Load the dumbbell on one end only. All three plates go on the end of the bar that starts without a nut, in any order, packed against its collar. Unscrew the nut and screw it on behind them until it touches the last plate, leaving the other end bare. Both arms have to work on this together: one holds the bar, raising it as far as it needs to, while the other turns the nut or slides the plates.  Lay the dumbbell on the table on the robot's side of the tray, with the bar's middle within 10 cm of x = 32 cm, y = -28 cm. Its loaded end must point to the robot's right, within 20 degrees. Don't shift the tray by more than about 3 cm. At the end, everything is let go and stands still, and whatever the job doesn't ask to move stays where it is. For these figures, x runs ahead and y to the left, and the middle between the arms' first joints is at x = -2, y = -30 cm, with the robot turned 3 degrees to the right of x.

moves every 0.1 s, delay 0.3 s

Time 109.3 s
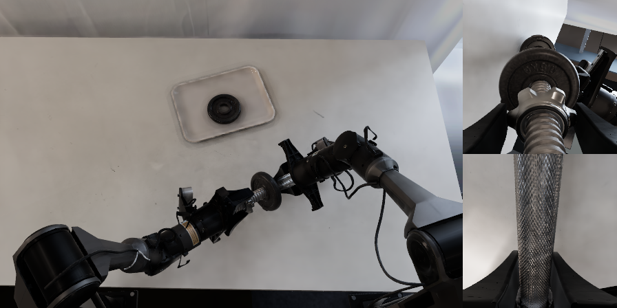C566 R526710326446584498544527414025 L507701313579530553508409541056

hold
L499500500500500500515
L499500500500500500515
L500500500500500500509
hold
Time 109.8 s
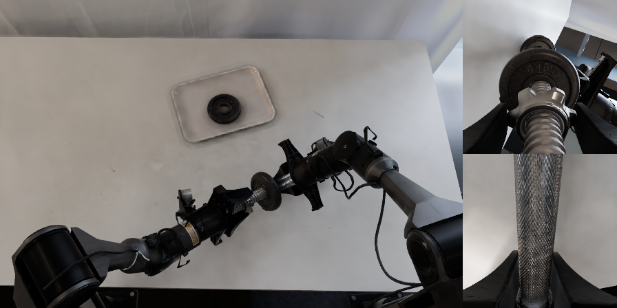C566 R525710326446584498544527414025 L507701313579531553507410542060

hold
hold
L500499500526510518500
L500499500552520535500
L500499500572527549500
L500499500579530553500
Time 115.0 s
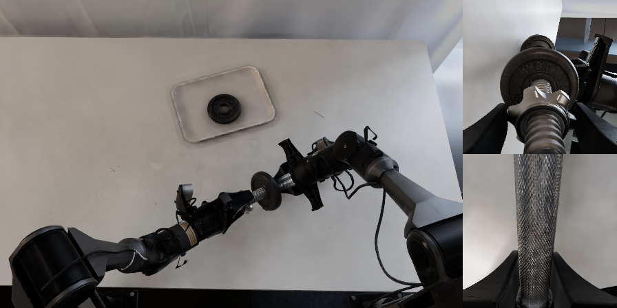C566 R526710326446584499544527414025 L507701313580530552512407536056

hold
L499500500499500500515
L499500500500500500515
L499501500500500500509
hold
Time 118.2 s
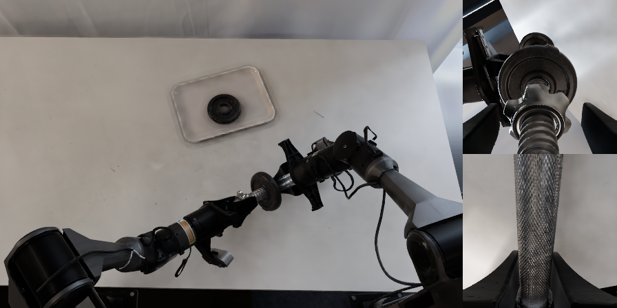C566 R525710326446584498544527414025 L506700313577535554446580526069

L500500500499500499495
L500500500499500499492
L500500500500500500492
L500500500500500500492
L500500501500500500492
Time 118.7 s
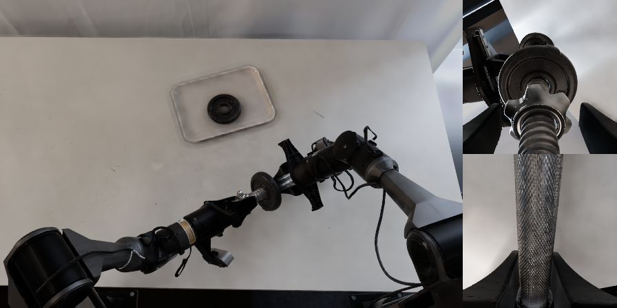C566 R525710326446584498544527414025 L506700313577535553446581525063

L500500500500500500492
L499501500500499500492
L499501500500499500495
L499501500500500500495
L499500500480492487506
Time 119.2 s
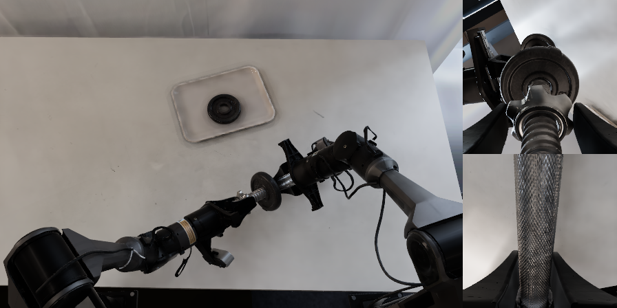C566 R525710326446584498544527414025 L507700313577535553447581526054

L498500499461485473500
L498500499441478460500
L498500500432474454500
L500501499428473451500
L500501499427472450500
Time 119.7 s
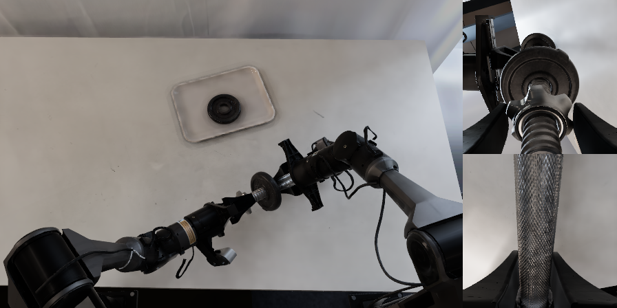C566 R525710326446584498544527414025 L507700313578535552465593490054

L500501499427472450500
L499500500427472450500
L498500499430473452500
L498500498434474455500
L498500499433474454500
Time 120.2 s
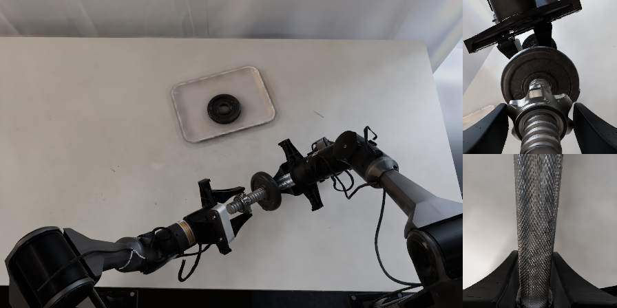C566 R525710326446584499544527414025 L506700313579535550538536415054

L498500499431473452500
L498500499428472451500
L499500499427472450500
L499500499427472450500
L499500500427472451500
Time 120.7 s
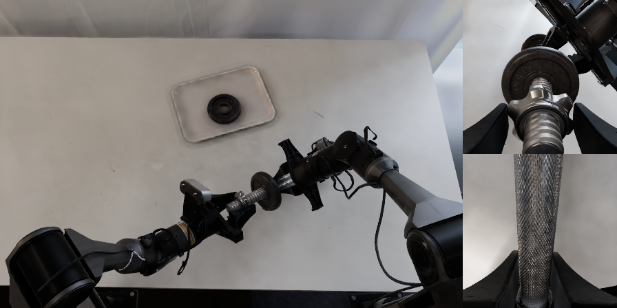C566 R525710326446584499544527414025 L506700313580532550558439447054

L499501500451481467500
L499501500474490483500
L499500500492497495500
hold
hold
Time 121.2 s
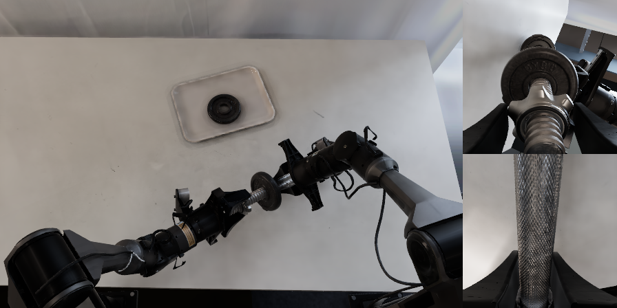C566 R525710326446584499544527414025 L506700312580530552509408539054

hold
L500500500500500501516
L500500500500500501516
L500501500501500501510
hold
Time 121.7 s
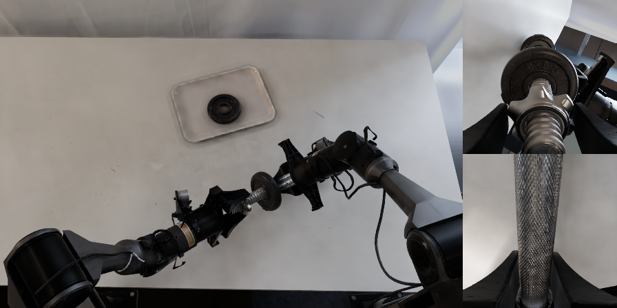C566 R525710326446584499544527414025 L506700312579531552506410544059

hold
hold
L501500500526510517500
L501500500552520535500
L501500499571527548500
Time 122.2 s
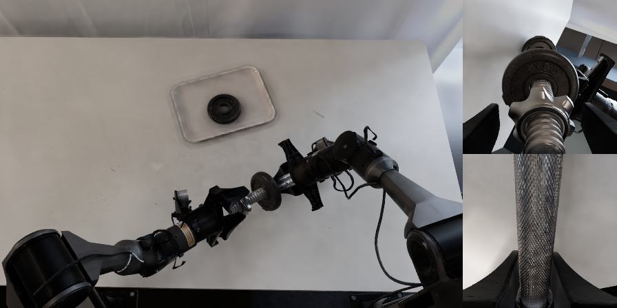C566 R525710326446584499544527414025 L505701313579531553507410543069

L500500499578530553500
L500501499579531554500
L500502499580531555500
L500502498580531555500
L500502499580531555500
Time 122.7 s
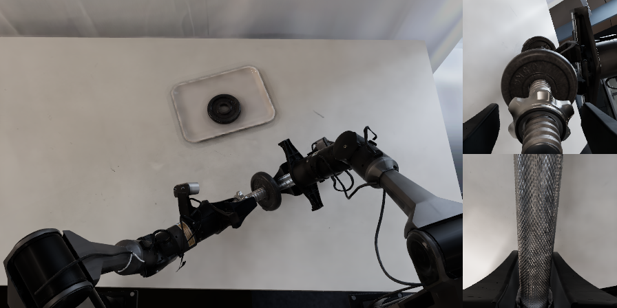C566 R525710326446584499544527414025 L506700313580532551557432453069

L500502499580531555500
L500502499580531555500
L500502499579531555500
L500502499579531555500
L500502499578531555500
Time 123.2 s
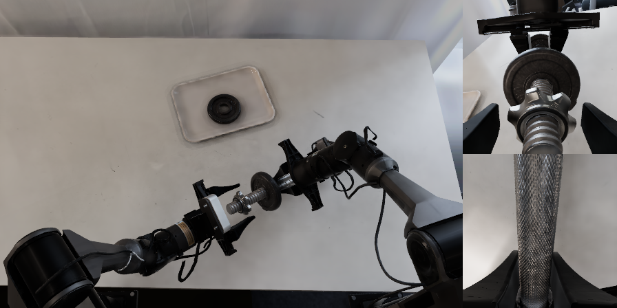C566 R525710326446584499544527414025 L506699313579534551526557422069

L500501500579531555500
L500500500553521536500
L500499500528511519500
L500499500508503505500
hold
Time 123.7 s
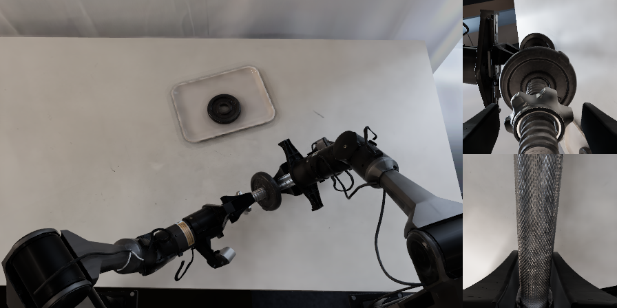C566 R525710326446584499544527414025 L506700312577535553450584518069

hold
hold
L500499501500500500495
L500499500500500500495
L500500500500500500492
L500500500499500500492
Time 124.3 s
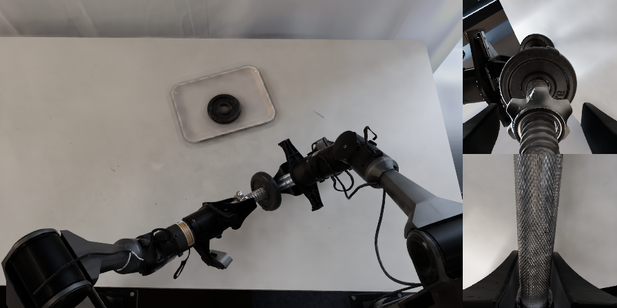C566 R525710326446584499544527414025 L506700312577535553446580526068

L500500500499500500492
L500500500499500500492
L501500500500500500492
L501500500500500500492
L500500500500500500492
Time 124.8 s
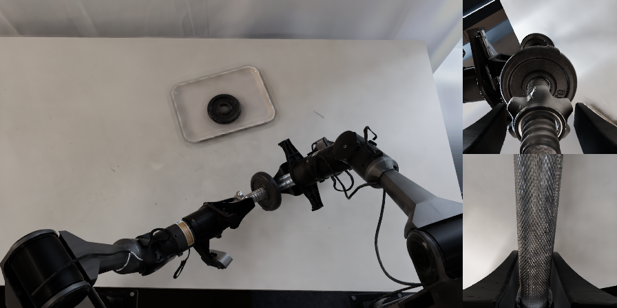C566 R525710326446584499544527414025 L506700312577535553446581525054

L500500500500500500495
L500501500500500500495
L500500500480493487506
L499500500461485473500
L499500499442478460500
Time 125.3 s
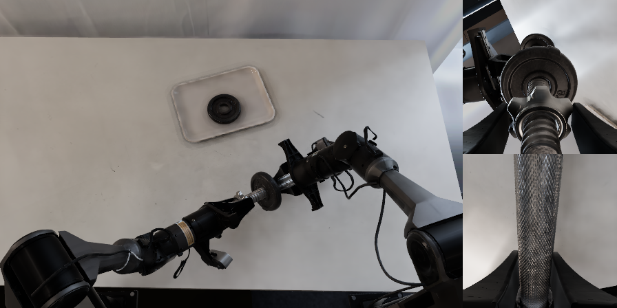C566 R525710326446584499544527414025 L506700312577535553446581525052

L499500499432474454500
L499500499428473450500
L499500499427472449500
L500500499427472449500
L500501500427472450500
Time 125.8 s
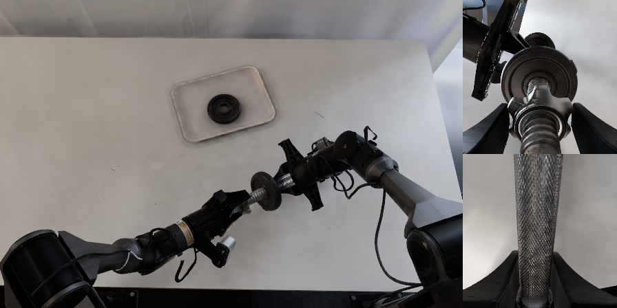C566 R526710326446584499544527414025 L506700312578536551494586450052

L498501500430473452500
L497500499434474455500
L498501499433474454500
L498501499430473452500
L498501499427472451500
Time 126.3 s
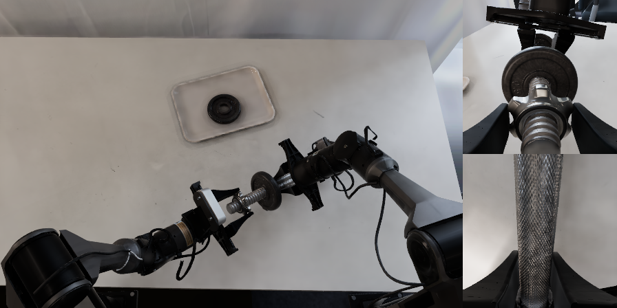C566 R526710326446584499544527414025 L505700313580534550552502415052

L498501499426471450500
L499501499426471450500
L499501499427471451500
L499501500451481467500
L499501500474490483500
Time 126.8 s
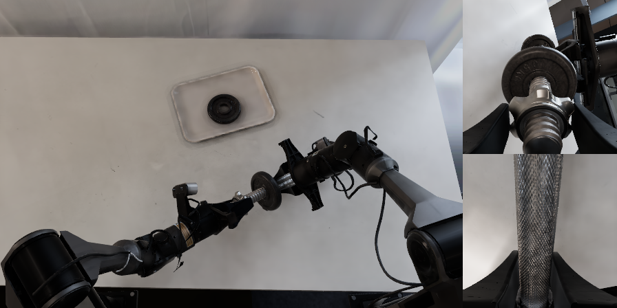C566 R526710326446584499544527414025 L505700312580531551536407500052

L499501500492497495500
hold
hold
L500501499500500501519
L500501499500500501519
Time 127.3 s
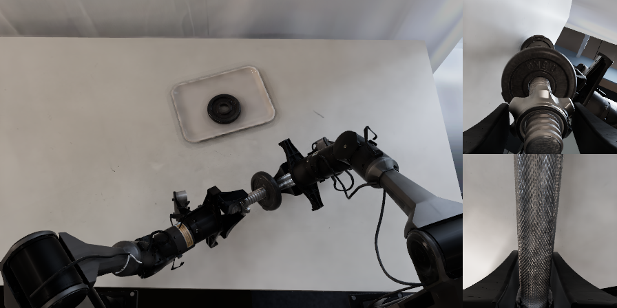C566 R526710326446584499544527414025 L505700312579531553505410544052

L500501500501500501511
hold
hold
hold
L500499499526510517500
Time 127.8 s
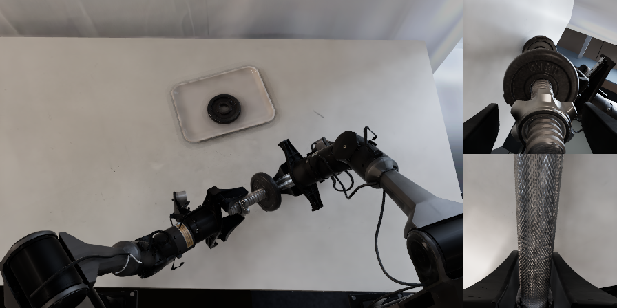C566 R525710326446584498545527415025 L505701312579532553506411545070

L500499499552520535500
L500499500572528548500
L500500499578531553500
L500501499580531554500
L500503499580531555500
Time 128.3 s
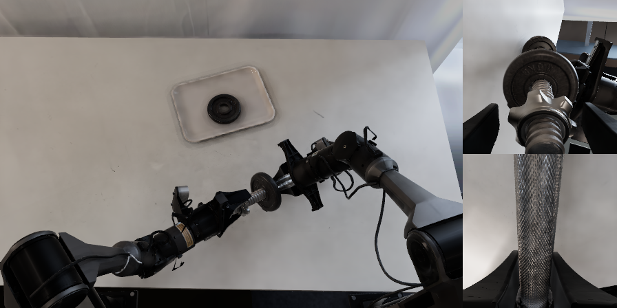C566 R525710326446584498545527415025 L505700312579531552530405511070

L499503499580531555500
L499503498580531555500
L499503498580531555500
L499503498580531555500
L499503499580531555500
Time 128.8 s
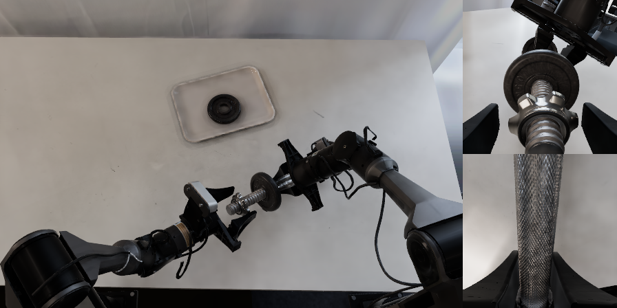C566 R525710326446584498545527415025 L505699313580533551552506415070

L499503499579531555500
L499503499579530555500
L500502499579530555500
L500501500554520537500
L499500501528510519500
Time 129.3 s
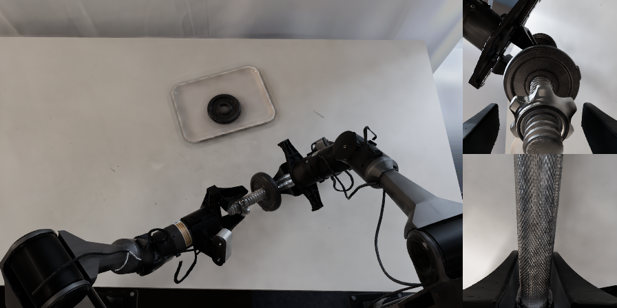C566 R525710326446584498545527415025 L505699312578535552474594476070

L499500500508503506500
hold
hold
hold
hold
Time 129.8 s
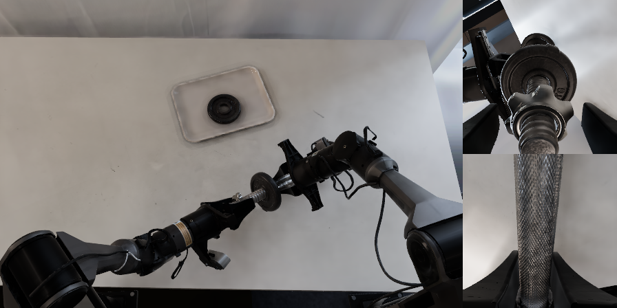C566 R525710326446584498545527415025 L505699312578534553446580527070

L500500500499500500495
L500500500499500500495
L500500500499500499492
L501500500500500499492
L501500500500500500492
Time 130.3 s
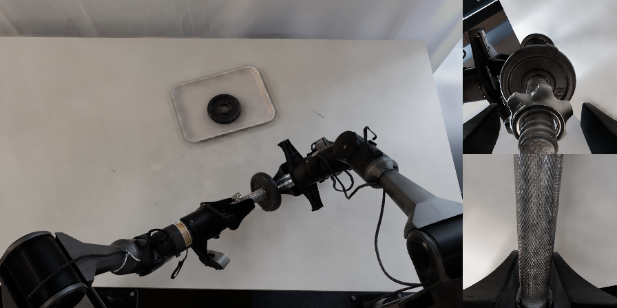C566 R525710326446584498545527415025 L505700312577535553446580526066

L501500500500500500492
L500501500500500500492
L499501500500500500492
L500501500500500500495
L500501500500500500495
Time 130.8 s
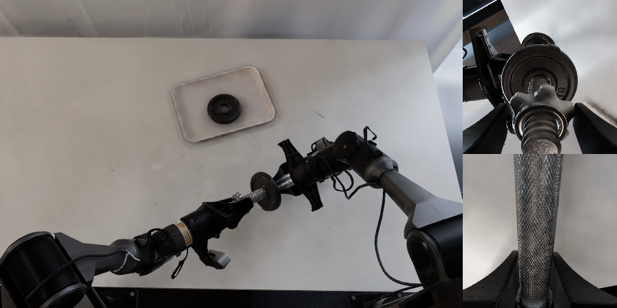C566 R525710326446584498544527414025 L505699312577534553446580526055

L499501499480492487506
L498500498460484474500
L498500498441477460500
L499501498431473454500
L499500498427472450500
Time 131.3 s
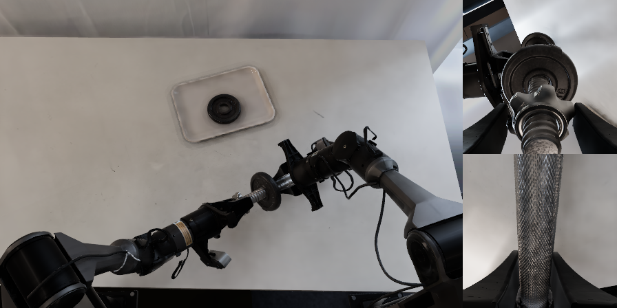C566 R525710326446584498544527414025 L505699312577535553454588509055

L499500498426471449500
L499500499426471448500
L500500499426471448500
L499499498430472451500
L498498498434474454500
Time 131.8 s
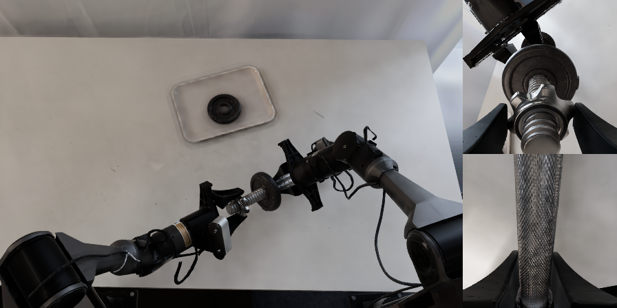C566 R525710326446584498544527414025 L504700312578536551525556421055

L498498499433474454500
L498499499430473452500
L498499499427471450500
L498499499426471449500
L498499500426471449500
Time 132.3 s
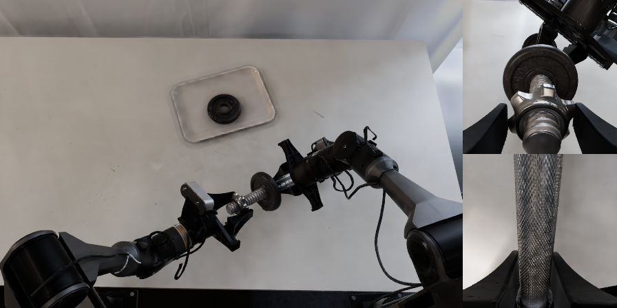C566 R525710326446584498544527414025 L504700312580533550560447440055

L498499500426471449500
L498500500449480466500
L498500500473489483500
L498500500492496496500
hold
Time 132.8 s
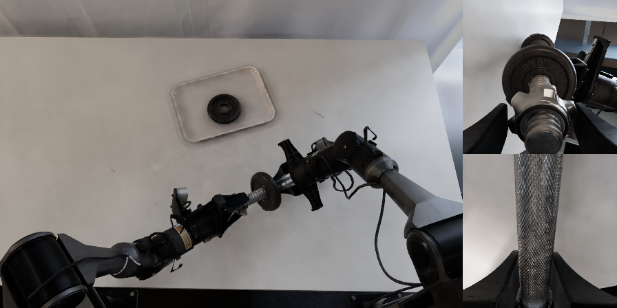C566 R525710326446584499544527414025 L504700311580530552508409540055

hold
hold
L499500500500499501516
L499500501500500500516
L500500500500500500510
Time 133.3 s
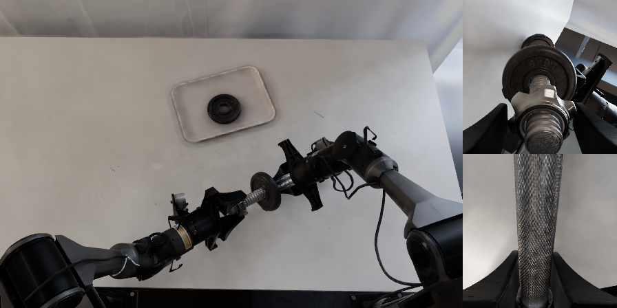C566 R525710326446584498544527414025 L504700311579531553503412547055

hold
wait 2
L500500500527511518500
L500500500553521536500
L500499500573528549500
L501500499579531554500
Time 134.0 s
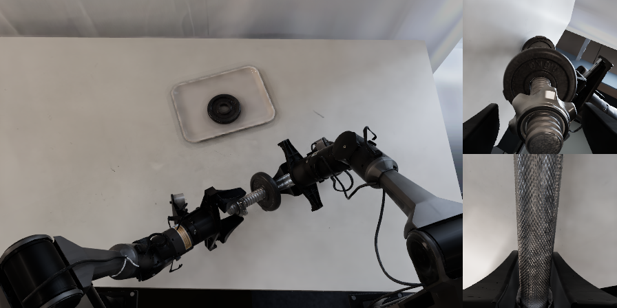C566 R525710326446584498544527414025 L504700311579531553507410543070

L500501499580531555500
L500503499580531556500
L500503499581531556500
L500503499581532556500
L500503499581532556500
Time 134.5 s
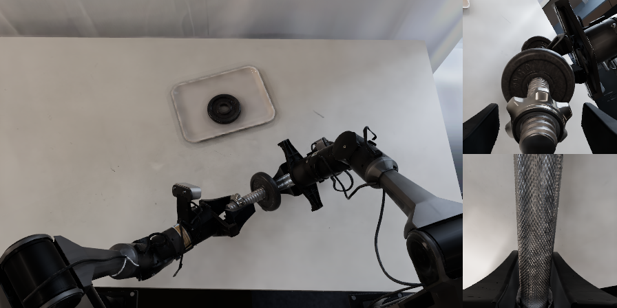C566 R525710326446584498544527414025 L504699312580532551560451437070

L500503498580532556500
L500503498580531556500
L500503499580531556500
L499502500580531555500
L499501500579531555500
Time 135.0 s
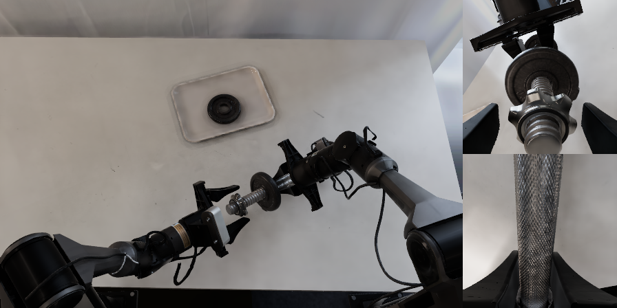C566 R525710326446584498544527414025 L504699312578535552510575435070

L500500500553521537500
L501500500528511519500
L501499501508503506500
hold
hold
